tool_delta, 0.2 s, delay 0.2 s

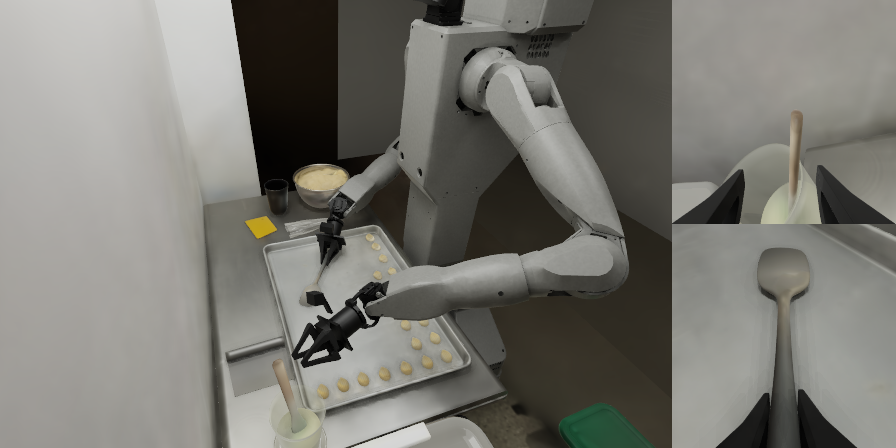R -38 863 999, -23 49 -84, -96 2 28, 17. L -71 688 491, -77 17 -62, -46 53 71, 45. Camera 883, 0 58 82, 100 0 0

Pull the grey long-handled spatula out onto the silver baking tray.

R498500501500500499483 L497504498498499501501
